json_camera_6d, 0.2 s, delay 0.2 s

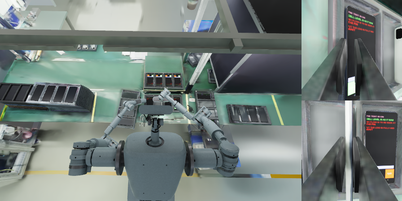R 116 1 1407, 11 8 99, 99 -4 -10, 8. L -59 12 1442, 54 -5 84, 82 -22 -53, 9. Camera 1359, 1 -42 -91
{"right": {"position": [0.116, 0.001, 1.407], "rotation": [-0.027, -0.996, 0.084, 0.994, -0.035, -0.103], "gripper": 0.008}, "left": {"position": [-0.059, 0.012, 1.442], "rotation": [-0.216, -0.973, 0.078, 0.816, -0.224, -0.533], "gripper": 0.009}}

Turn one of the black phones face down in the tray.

{"right": {"position": [0.082, -0.001, 1.405], "rotation": [0.051, -0.995, 0.083, 0.993, 0.060, 0.106], "gripper": 0.000}, "left": {"position": [-0.060, 0.013, 1.444], "rotation": [-0.209, -0.974, 0.083, 0.827, -0.222, -0.516], "gripper": 0.010}}
